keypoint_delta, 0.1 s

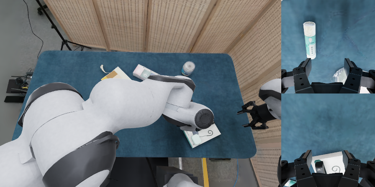R 546 725 161, -23 97 -5, 19 0 -98, 54. L 244 769 238, 6 91 41, -99 0 14, 56. Camera 858, 2 92 38, 100 -2 0

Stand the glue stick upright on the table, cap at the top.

R498502498500499500500499500 L537517491512505495500505484
